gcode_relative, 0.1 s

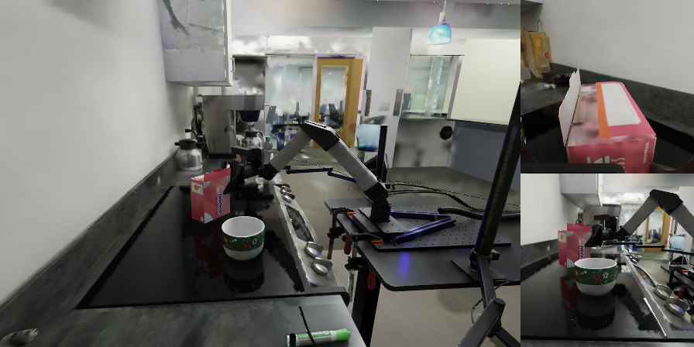R 579 -75 112, 75 66 0, 66 -75 1, 62. Camera 500 814 441, -7 -95 -29, -100 8 0

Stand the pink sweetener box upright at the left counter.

G91 G1 X2.8 Y13.9 Z1.9 A0.1 B0.2 C-0.2 S51.4
